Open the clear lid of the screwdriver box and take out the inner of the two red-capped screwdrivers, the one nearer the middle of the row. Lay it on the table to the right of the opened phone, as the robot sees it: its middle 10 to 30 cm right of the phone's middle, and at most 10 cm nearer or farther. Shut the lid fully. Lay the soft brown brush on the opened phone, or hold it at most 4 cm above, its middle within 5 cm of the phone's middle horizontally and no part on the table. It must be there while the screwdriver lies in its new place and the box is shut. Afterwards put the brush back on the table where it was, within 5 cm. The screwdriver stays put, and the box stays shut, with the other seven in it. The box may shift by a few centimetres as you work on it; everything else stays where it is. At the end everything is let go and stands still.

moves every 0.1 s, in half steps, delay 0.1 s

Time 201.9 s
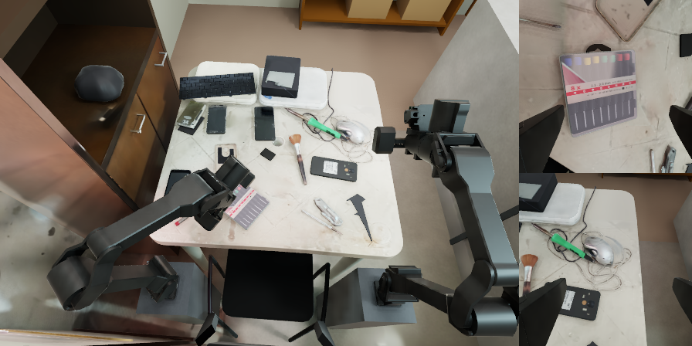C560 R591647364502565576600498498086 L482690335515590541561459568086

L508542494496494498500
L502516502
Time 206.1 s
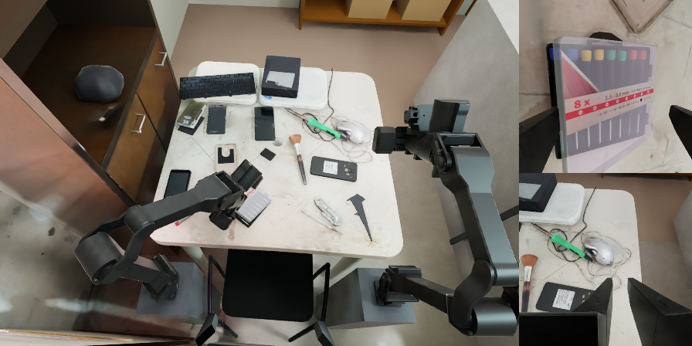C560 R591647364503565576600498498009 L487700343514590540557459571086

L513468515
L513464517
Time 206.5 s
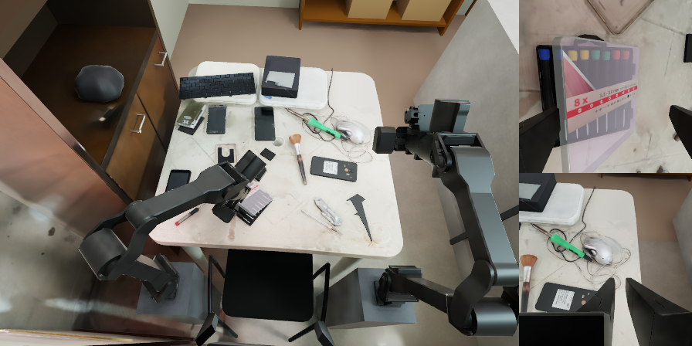C560 R591647364503565576600498498009 L490693347514590540557459571086

L519468523
L519470525
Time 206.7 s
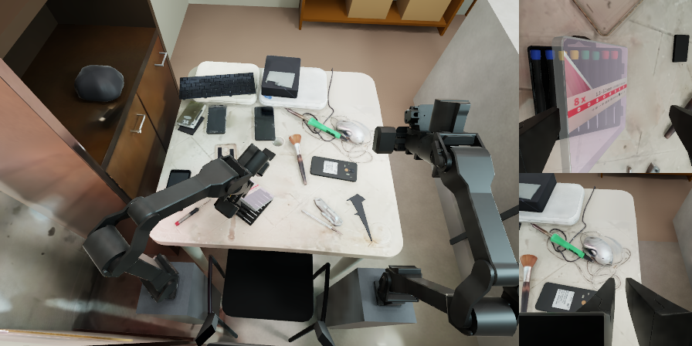C560 R591647364503565576600498498009 L491691348514590540557459571086

L521472527
L523474529498500502500
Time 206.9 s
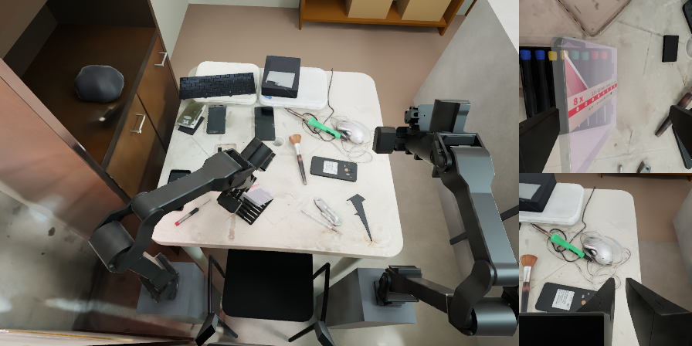C560 R591647364503565576600498498009 L494687352514590540557460571086

L526478531496500504500
L526482531494500504500
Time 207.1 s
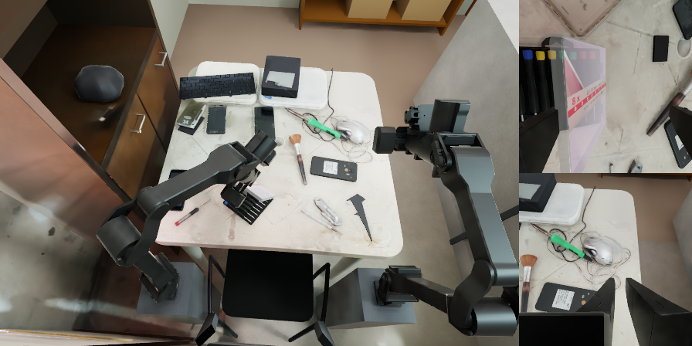C560 R591647364503565576600498498009 L496685355513591539558461572086

L526488533494500504500
L526490533496500504500
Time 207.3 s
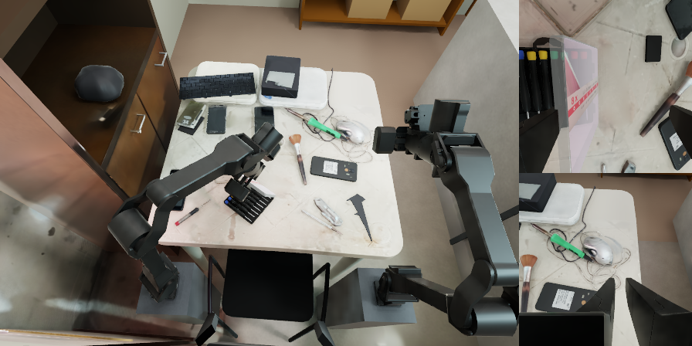C560 R591647364503565576600498498009 L499684358511592537558463573086

L528494535496500504500
L528496537494500504500
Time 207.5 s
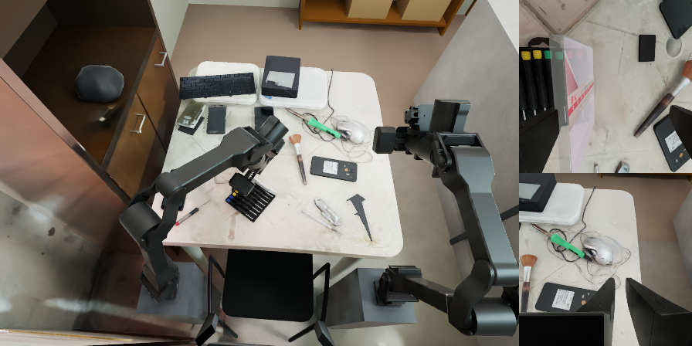C560 R591647364503565576600498498009 L501683361510593536559465573086

L526502535494500504500
L528508533494500504500
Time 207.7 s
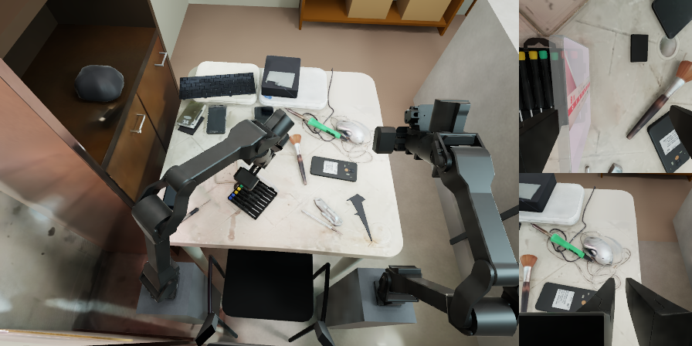C560 R591647364503565576600498498009 L504683364509593535559467574086

L526512533494500504500
L526516535494500504500
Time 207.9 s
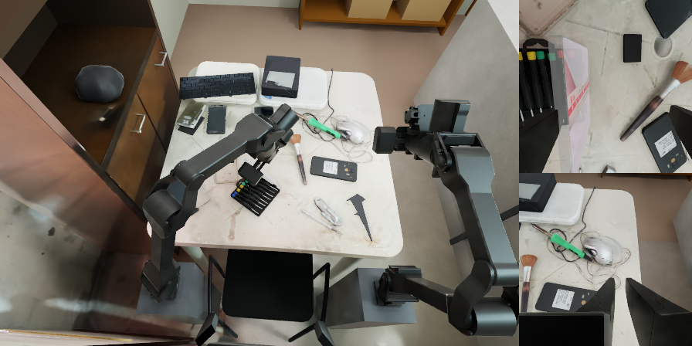C560 R591647364503565576600498498009 L507684368507594533560470574086

L526516533494500504500
L526518531494500504500
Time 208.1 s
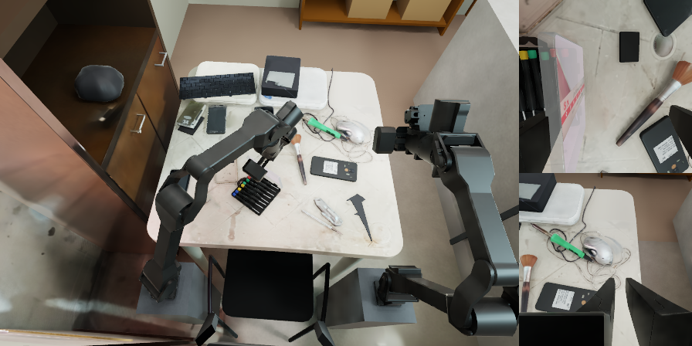C560 R591647364503565576600498498009 L510686372506595531560472575086

L524524531494500504500
L523528529494500504500
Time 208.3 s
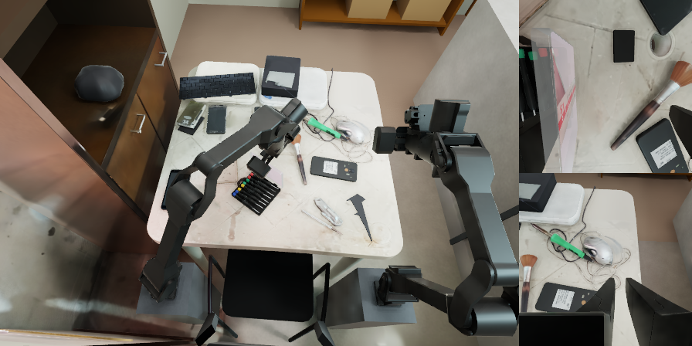C560 R591647364503565576600498498009 L513688375504596528560475576086

R486506503498496500500 L519524523496500504500
R470510505496492498500 L515524517496500504500
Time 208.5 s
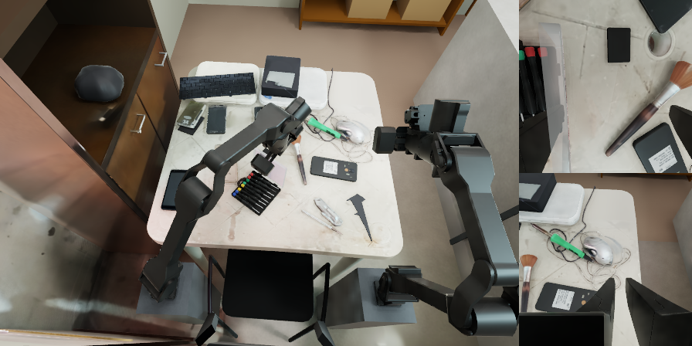C560 R590648364502565576600498499009 L515691377503596527561477576086

R438524509490484496500 L502504506
R412534512486476495500 L494486492
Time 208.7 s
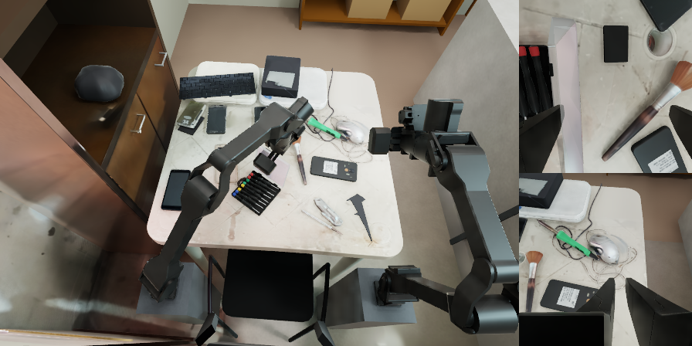C560 R585649365499567574600497504009 L515693378502597526561478576086

R388544507482470493500 L485460483502500498500
R378548502482468491500 L481442479504502498500
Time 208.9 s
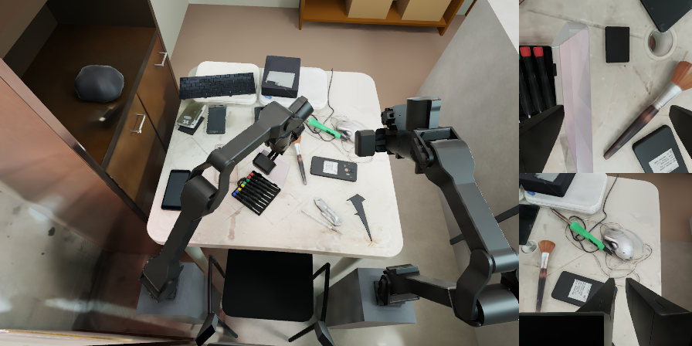C560 R577653366494570571599496512009 L514690377502597526561478576086

R373552490483468489500 L475440489506506498500
R375552482483468489500 L470446501508508498500
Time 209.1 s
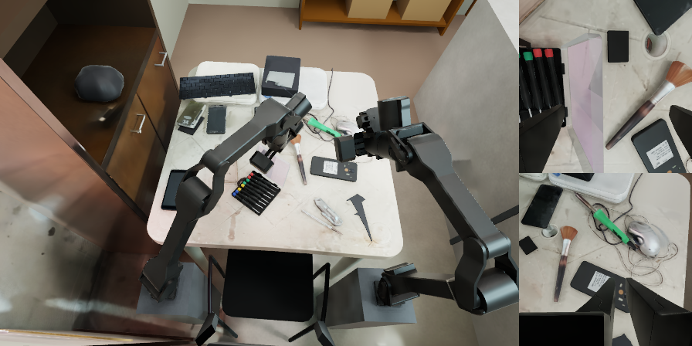C560 R561659365488576564596493527009 L512682375504596528562476575086

R376554472485468487500 L445448523512518499500
R380554468487468487500 L422448536516526501500
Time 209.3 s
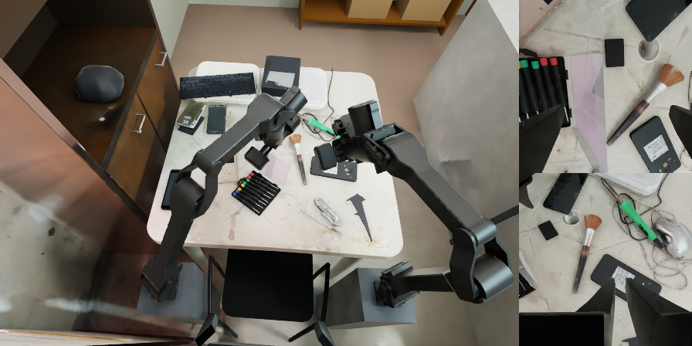C560 R549665362484580558592491538009 L508677377506595531565473571086

R384558458489468485500 L404448541522532505500
R388560453489468483500 L396452537524534509500
